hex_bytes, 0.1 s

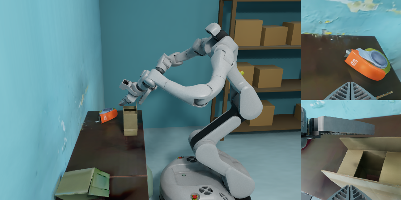R -63 658 1755, -48 65 -59, -40 44 81, 0. L -190 662 1734, -54 65 52, 29 -44 85, 0. Camera 854, 0 34 94, 100 0 0

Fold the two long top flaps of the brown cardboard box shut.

8218238468087F07FBFFF7B481E7D2800800800FFF
